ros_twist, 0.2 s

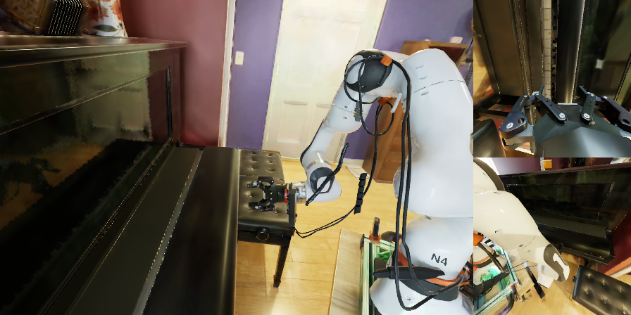R 503 -232 41, 89 42 -18, 17 6 98, 82. Camera 220 555 588, 37 -83 -42, -89 -44 10

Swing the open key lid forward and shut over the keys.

twist: {linear: {x: 0.001, y: 0.001, z: -0.002}, angular: {x: 0.00, y: 0.00, z: 0.00}}
gripper: {position: 0.083}
